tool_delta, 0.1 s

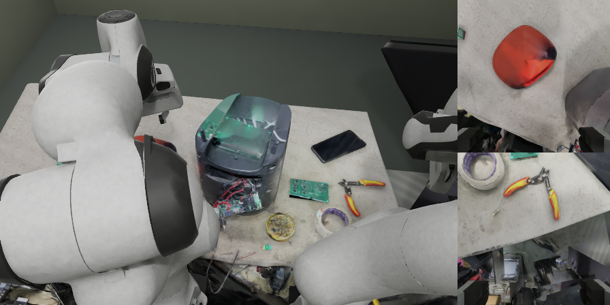R 516 781 591, 4 100 1, 32 -3 95, 77. L -206 668 648, 1 100 -1, 94 0 33, 78. Camera 971, 0 77 64, 100 0 0

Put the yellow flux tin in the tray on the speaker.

R493492508503504499501 L500500500
